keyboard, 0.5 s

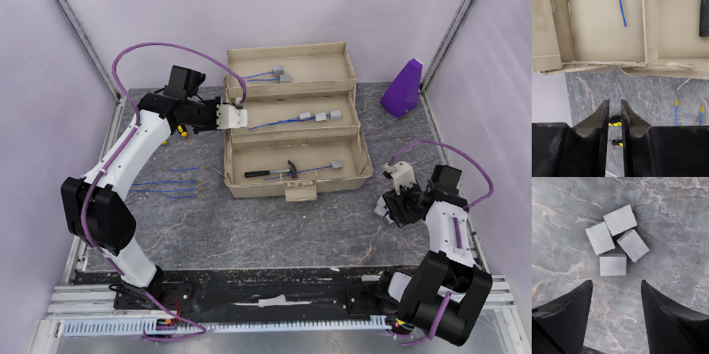R 352 871 393, -20 83 52, 85 -11 51, 49. L -146 711 592, 52 73 45, -2 54 -84, 9. Camera 943, -2 86 50, 100 2 0

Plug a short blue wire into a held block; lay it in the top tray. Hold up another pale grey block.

R> x1 L> a34 f47 s38 k8 l1 x1
